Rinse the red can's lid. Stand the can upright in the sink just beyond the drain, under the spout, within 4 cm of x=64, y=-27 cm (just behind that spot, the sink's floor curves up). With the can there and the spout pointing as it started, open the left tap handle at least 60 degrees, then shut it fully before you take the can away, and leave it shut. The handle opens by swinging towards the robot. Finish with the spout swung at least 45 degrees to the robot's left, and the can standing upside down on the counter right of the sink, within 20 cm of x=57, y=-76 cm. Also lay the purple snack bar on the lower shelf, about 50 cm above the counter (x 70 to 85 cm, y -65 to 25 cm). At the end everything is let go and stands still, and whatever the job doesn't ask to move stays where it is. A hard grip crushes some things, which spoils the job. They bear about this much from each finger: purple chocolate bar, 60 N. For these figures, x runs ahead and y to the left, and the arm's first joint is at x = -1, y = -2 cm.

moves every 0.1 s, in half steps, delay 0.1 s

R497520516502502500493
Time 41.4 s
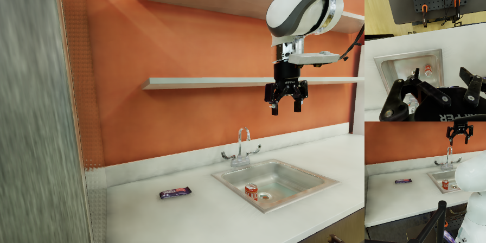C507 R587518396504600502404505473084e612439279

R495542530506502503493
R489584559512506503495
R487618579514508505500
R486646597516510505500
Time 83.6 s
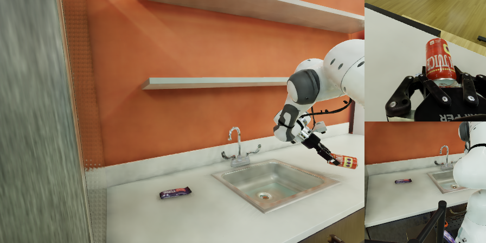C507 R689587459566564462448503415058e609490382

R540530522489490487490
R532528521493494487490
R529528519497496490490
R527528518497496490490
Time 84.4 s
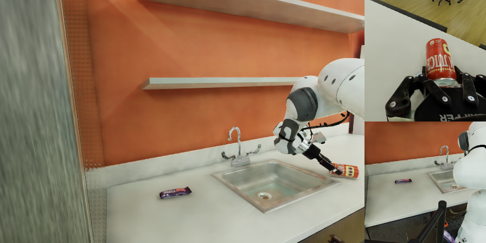C507 R692599459570560461452498412058e610502385

R523494516501498492490
R521494514501498492490
R521496512501498492490
R519496512499498492490
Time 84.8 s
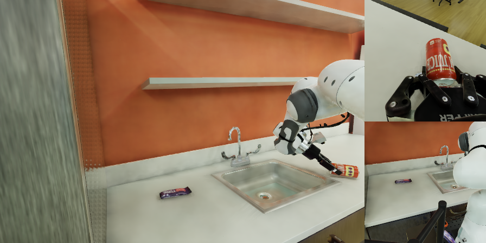C507 R692599460570560461452499412058e611503385

R513496509499500494490
R505496506
R501498506
R498498502
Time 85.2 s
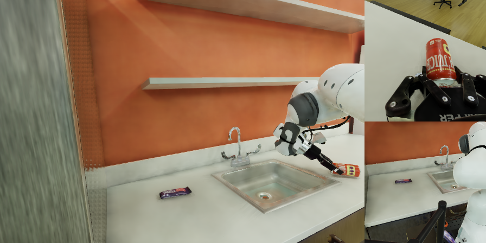C507 R695599461572557461453500412058e612506386

hold
hold
hold
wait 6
R498498498500500500526
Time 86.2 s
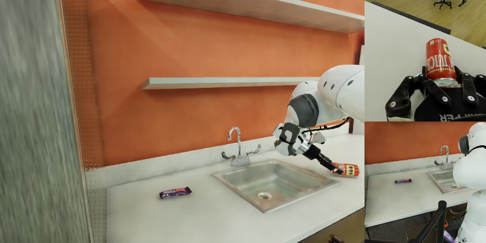C507 R695599462572557461453500412058e612507386

R498498498500500500526
R498498498500500500526
R498500498502500500520
R496502498502500502512
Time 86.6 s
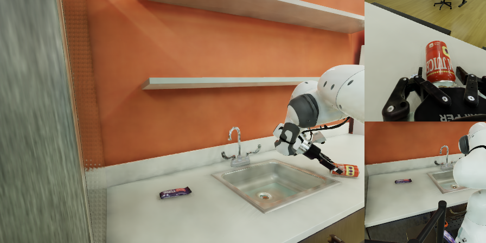C507 R695598462573557461453500412076e612507386

R496504498
R496504498
R496504500
R496504502
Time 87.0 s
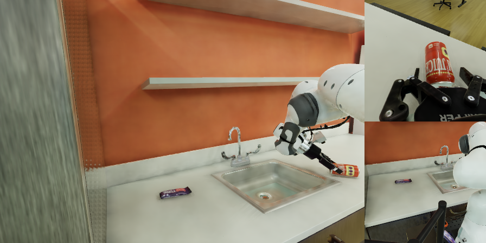C507 R695598461572557461452500412084e612506386

R498504504
R498504504
R500504502
hold
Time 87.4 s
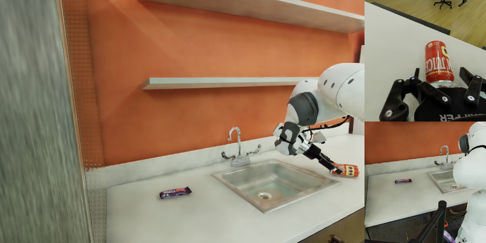C507 R695598461572557461453500412084e611505386

R500498500503500508500
R498492502509500517500
R498480500515502531500
R496470498522502546500
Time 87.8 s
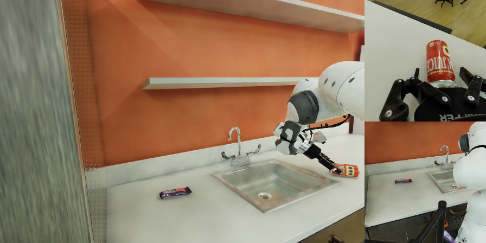C507 R694598462571560464453502412084e612503385

R497462494527502559500
R495454490530500567500
R493456485530500569500
R493460483532498569500
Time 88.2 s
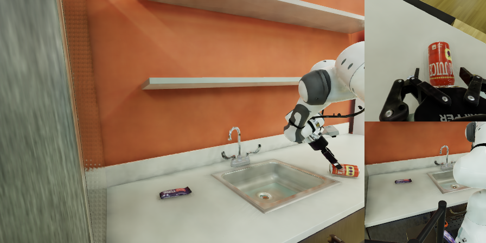C507 R695593463553580473452502412084e620489380

R495470484532496569500
R501476484532496567500
R510484483532496567500
R515490483533496565500
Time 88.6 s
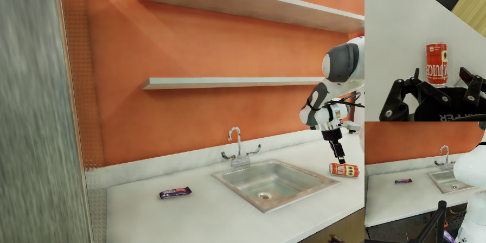C507 R695588462522597488451501413084e631477371

R523496486533496563500
R529500486535496561500
R529504488531496557500
R529506488528496553500
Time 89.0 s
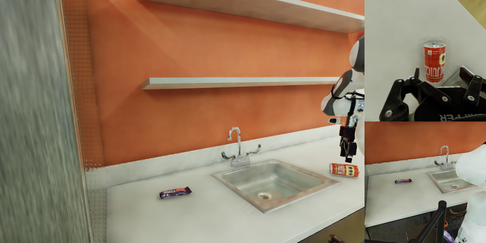C507 R697586459492600504451500413084e643475362

R526510496524496546500
R528514504523496540500
R525514510519496532500
R525514512516498525500
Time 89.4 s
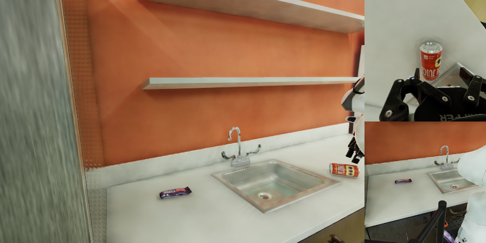C507 R699585456471595514451499413084e652478357

R523512514511498517500
R519510514509498511500
R517508512507498509500
R517506510507496507500
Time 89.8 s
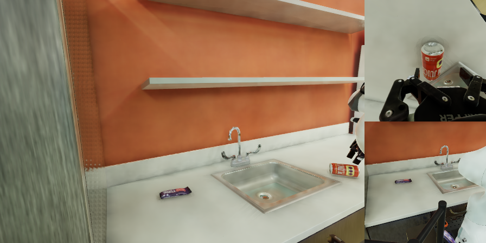C507 R700586456466592518451498413084e655481356

R520506506505498506500
R524506506506498505500
R523500508
R519494510
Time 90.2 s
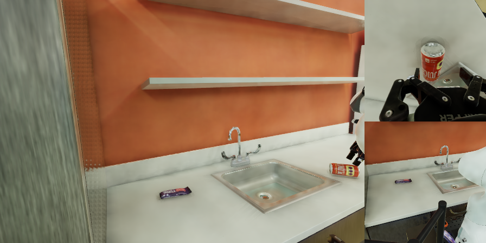C507 R700588456462591518452498412084e656483356

R511490509
R503490506
R500492502
R496498500
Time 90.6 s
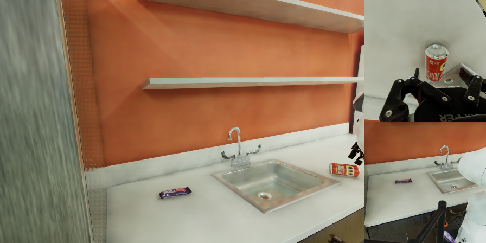C507 R703587457462590520453500412084e657485356

R494500497
R496502498
R496502496
R499502494
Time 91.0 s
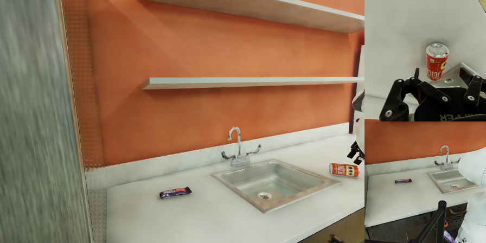C507 R702587458462590520453500412084e657485357

R501502494
R501500494
R501500494
R500500496
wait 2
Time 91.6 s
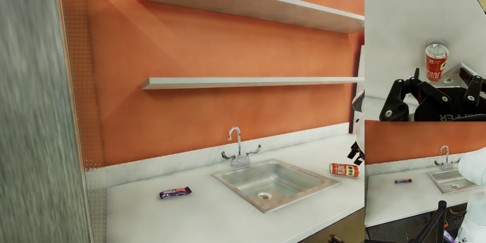C507 R702587458462590520453499412084e657485357

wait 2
R498516502
R494538505500502500500
R491556509
R493570513500504500500
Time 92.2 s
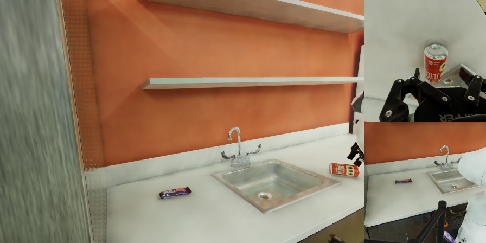C507 R701589457462591519453499412084e657486357

R497568516
R501560516
R505542514
R507524515
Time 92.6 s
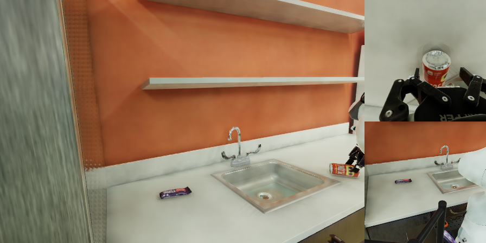C507 R700597457462591519452498412084e657488358

R509512515
R509508517
R509508517
R507508517
R507508515
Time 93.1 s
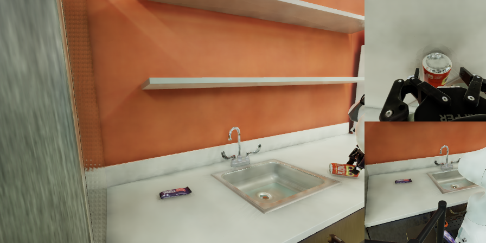C507 R700598457463591519452498412084e657489359

R505510512
R503508508
R501504506
hold
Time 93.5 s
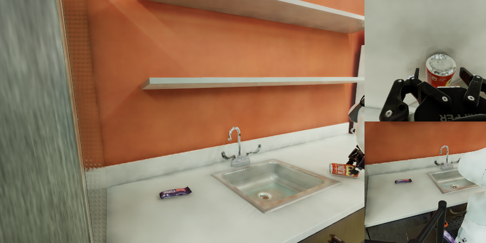C507 R701600459463591520451499413084e657491359

hold
R498496500
R496496498
R496498498
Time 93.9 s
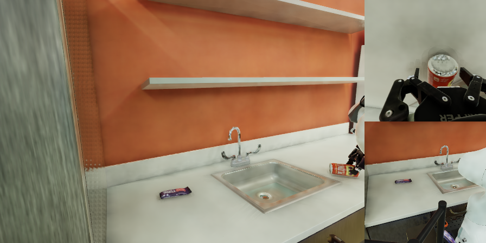C507 R701600459463591520451500413084e657492359

R496498496
R496498496
R496498496
R496498496
R496498496500500500460
R496498496500500500460
R496498496500500500460
R498498496500500500460
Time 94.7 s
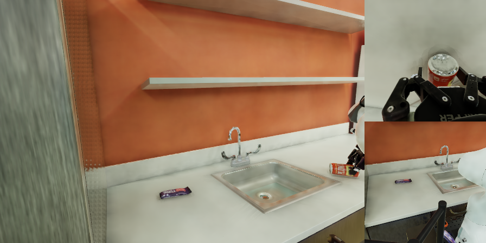C507 R701600459463591520451500413068e657492359

R498498496500500500460
R500496496500500500460
R500496496500500500460
R500496496500500500460
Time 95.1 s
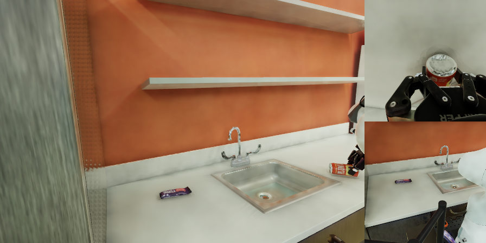C507 R701600459463591520451499413058e657492359

R500496496
hold
hold
R502496502
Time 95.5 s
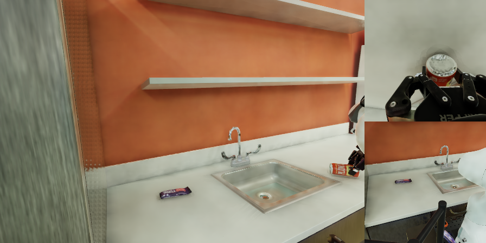C507 R701600458462591520451499413058e657491359

R502472504
R501448506
R503436506494496479490
R504432502487492463490
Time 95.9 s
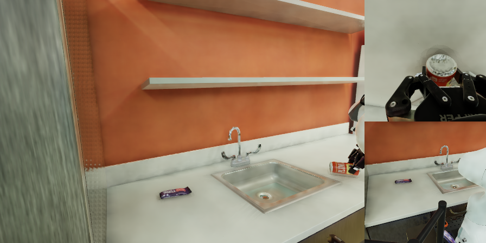C507 R701597459463591521451500413058e656489359

R504436500479488444490
R502442498476486434490
R502444498474486428490
R506444497474486428490
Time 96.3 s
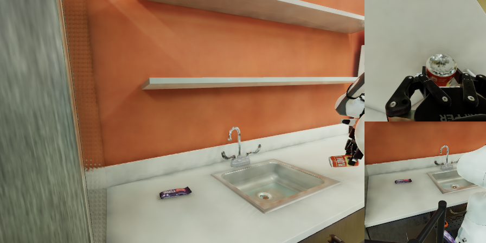C507 R702587461486598512457505410058e648480361

R512448497474486426490
R518450502476486426490
R519456510476486426490
R518460520478486426490
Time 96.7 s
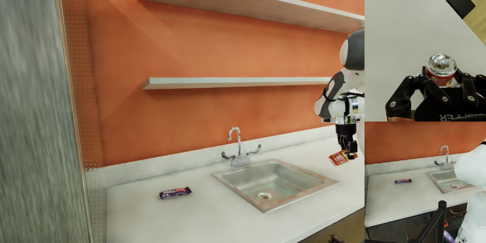C507 R702581462521598500466507406058e635472365

R517468532478486426490
R518472544480484426490
R519482556480484426490
R522490566478484424490
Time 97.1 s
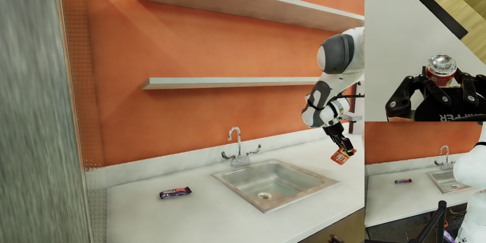C507 R703576463553585492475507403058e623472371

R524496570480484426490
R523494578480484428490
R522492576483486436490
R520488574487488443490
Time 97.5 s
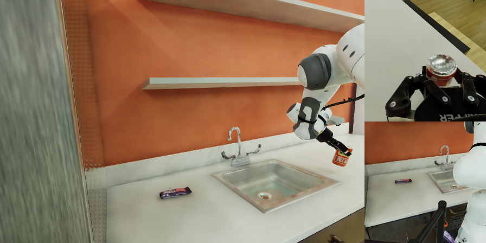C507 R704578467576564488483502402058e614480378

R516488568490488451490
R513488563493490459490
R507496557497492470490
R504504552498492476490
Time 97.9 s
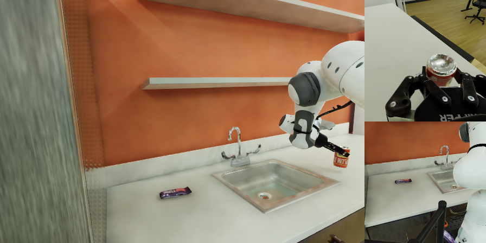C507 R706580471585550488486499401058e610490382

R502510546500494480490
R500514542500494482490
R499516540501494484490
R499516540501494484490
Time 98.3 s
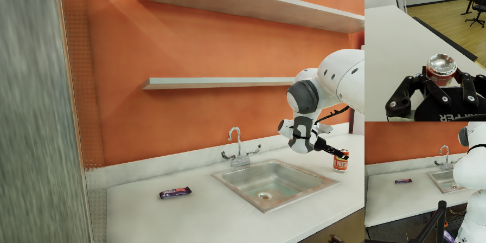C507 R706585472587548488487499401058e610495384

R499504540501494486490
R501496540501494486490
R499496536501494488490
R497496536501494488490
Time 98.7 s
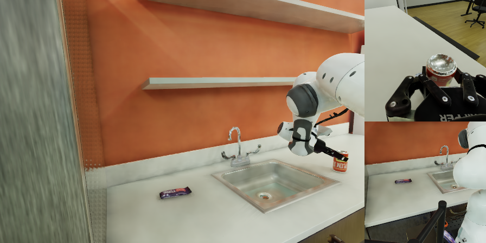C507 R707586473588547488487499401058e610497384

R497496534501494488490
R497496534501494488490
R495496534501494490490
R493496530503496492490
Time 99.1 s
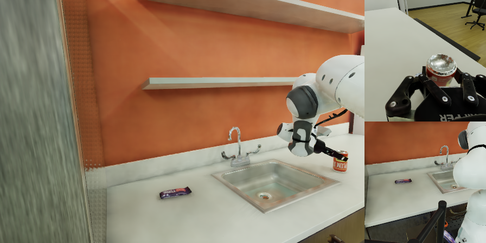C507 R707586474589544488488499401058e610499385

R494496524502496496490
R494496518
R495496510
R496496504
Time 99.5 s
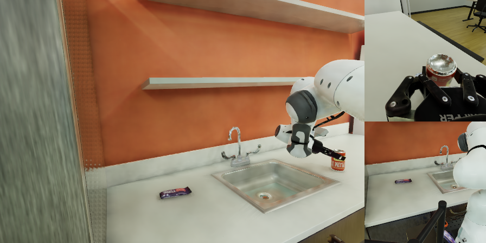C507 R707586477590542490489500401058e610502385

R498496500
R498496498
R498496498
R498496498
R498496498
R498496498
R498496498
R498496498
R498496496
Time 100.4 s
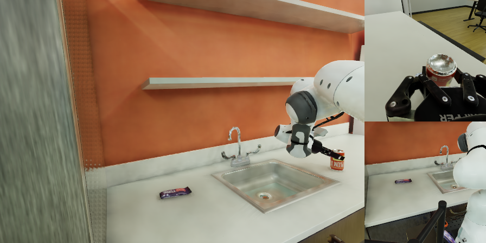C507 R706586478590542491490500401058e610502385

R501496494
R501496494
R501496494
R500498496
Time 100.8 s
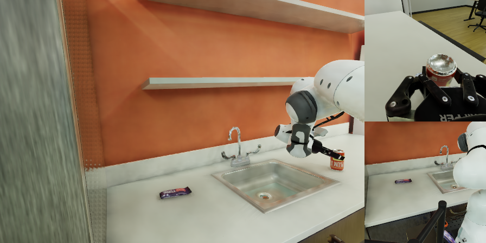C507 R706586478590542491490500401058e610502385

hold
hold
hold
hold
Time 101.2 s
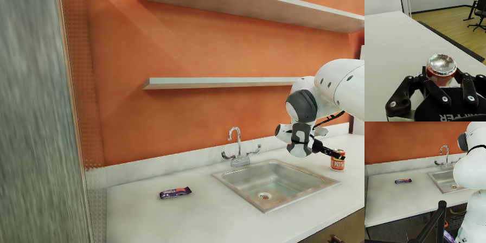C507 R707586477590542491490500401058e610501385

hold
R498500500500502500526
R500500500500502500526
R500500500500502500526
R500502500500502500520
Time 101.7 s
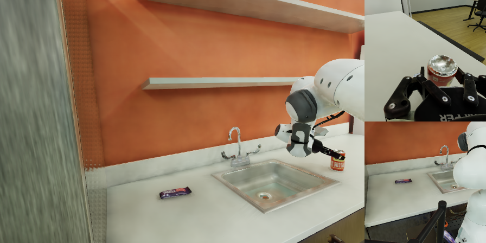C507 R706586478590542491490500401068e609501385

R500504498500502500512
R500506498
R500506498
R500506498
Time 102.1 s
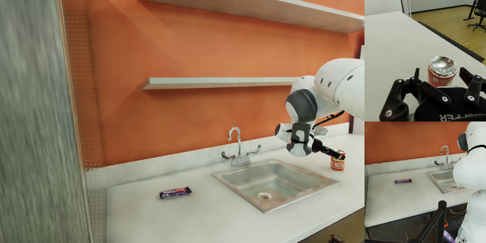C507 R706585478590542491489501401084e609501385

R500506500
R500506500
R500506502
R500506502
R500504502
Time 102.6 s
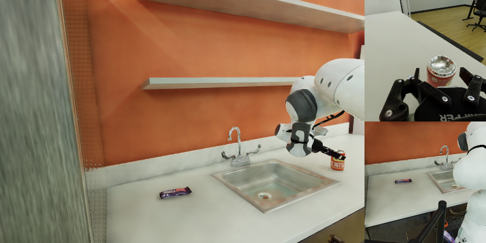C507 R706586477590543490489501401084e609501385

R482486504
R465470507
R425442504
R392418495500500502500
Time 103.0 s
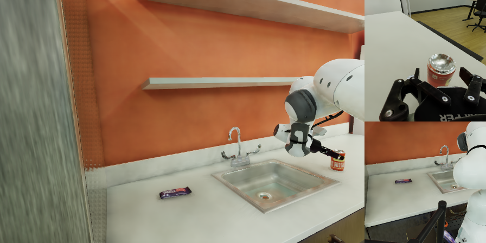C507 R704585478590542490489500401084e608500385

R361416462498498518500
R344426426497496534500
R337442392496496544500
R337452369496494552500
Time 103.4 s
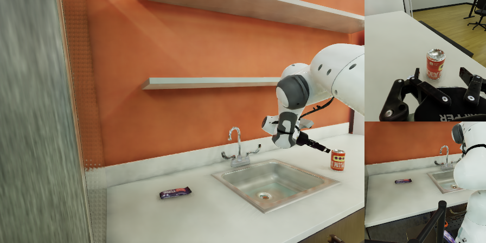C507 R686575478588547491490500400084e600488382

R329464365495492554500
R324472370495490556500
R317480384495488556500
R316484398497488556500
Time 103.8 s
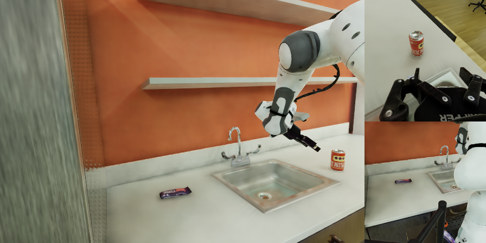C507 R661570464575565491492496400084e596466370

R314490418497488554500
R317494432500488550500
R318498444500488548500
R322500450500488548500
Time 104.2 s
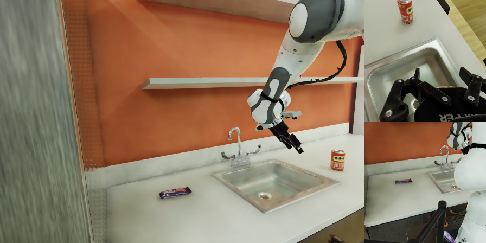C507 R632570455556583491497492400084e595453358

R323500455500488548500
R327498459502490546500
R329498461502490546500
R331498463502490544500
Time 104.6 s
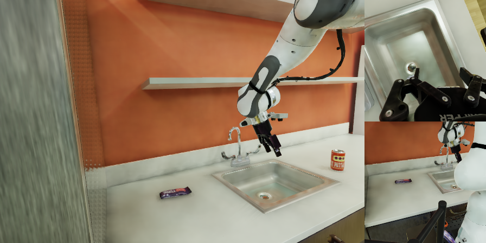C507 R602571450534594491503490401084e593449353

R333500463502490544500
R334502466502492544500
R336504468502492544500
R338508468502492544500
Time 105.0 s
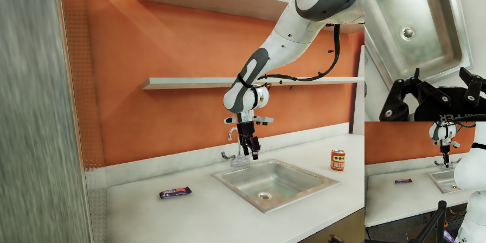C507 R573572445511599491509490401084e591448350

R340512470502492544500
R342518472502492544500
R343524476502494544500
R343532480502494542500
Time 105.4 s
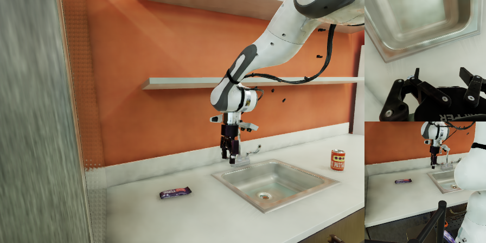C507 R545574439488599489515491402084e589448350

R345538483502494542500
R343540484502494542500
R346540491502494542500
R348538495502496542500
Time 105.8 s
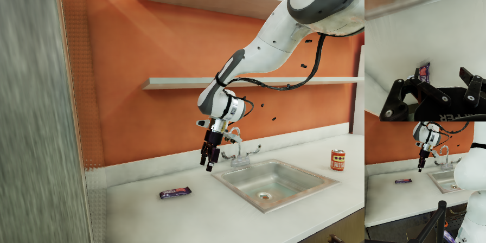C507 R518578433466593487520493402084e586452354

R365542502503496540500
R381548506503496536500
R419562513504498524500
R450572518505500514500
